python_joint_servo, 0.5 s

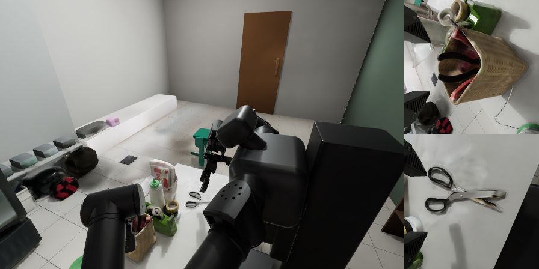R joints -34 -76 47 -141 42 -46 70, 269 -169 118, 26 20 -95, -37 92 9, 86. L joints -70 75 -55 -128 -86 -62 -5, 441 180 225, 44 -53 -72, 78 63 0, 75. Camera -25 560 836, 33 -83 -45, -93 -37 0
right.servo_j([-0.589, -1.319, 0.817, -2.460, 0.732, -0.799, 1.228])
right.gripper.move(0.086)
left.servo_j([-1.218, 1.303, -0.962, -2.229, -1.505, -1.075, -0.089])
left.gripper.move(0.075)

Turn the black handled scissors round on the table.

right.servo_j([-0.690, -1.074, 0.942, -2.221, 0.358, -0.722, 1.713])
right.gripper.move(0.089)
left.servo_j([-1.219, 1.303, -0.962, -2.228, -1.505, -1.075, -0.090])
left.gripper.move(0.076)
